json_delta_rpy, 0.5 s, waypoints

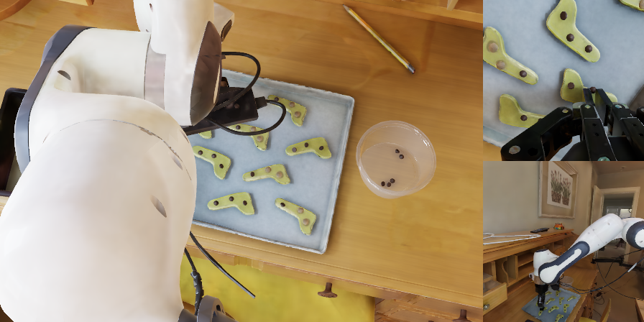R 701 97 29, -2 2 -100, -35 93 2, 6. Camera 323 -14 843, 36 3 -93, 8 -100 0

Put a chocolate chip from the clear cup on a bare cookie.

{"arm": {"position": {"x": 14.7, "y": -3.8, "z": 1.9}, "rotation": {"roll": -1.3, "pitch": -1.3, "yaw": -1.0}, "grip": 0.00}}
